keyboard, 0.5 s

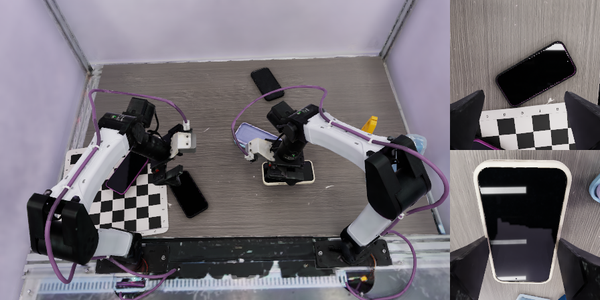R 152 878 433, -22 97 -6, -1 6 100, 75. L -159 804 415, 66 75 1, 3 -1 -100, 89. Camera 948, -3 86 50, 100 4 0

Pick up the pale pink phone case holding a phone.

R> a16 f10 s19 q3 x15
